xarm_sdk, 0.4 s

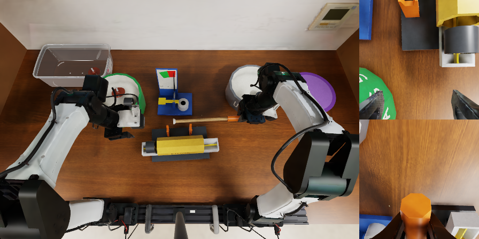R 335 -225 115, 0 25 -97, -100 -7 -2, 20. L 280 176 147, 8 -40 -91, -100 -5 -6, 62. Camera 43 1 785, 39 1 -92, 1 -100 0
right.set_servo_cartesian([335.0, -224.7, 115.2, -178.7, 14.7, -85.8])
right.set_gripper_position(180)
left.set_servo_cartesian([280.1, 176.3, 147.3, -176.1, -24.0, -88.5])
left.set_gripper_position(571)

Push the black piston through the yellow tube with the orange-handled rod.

right.set_servo_cartesian([317.7, -161.4, 105.9, -178.0, 15.7, -87.3])
right.set_gripper_position(72)
left.set_servo_cartesian([218.7, 155.6, 141.8, -175.4, -16.6, -84.0])
left.set_gripper_position(570)
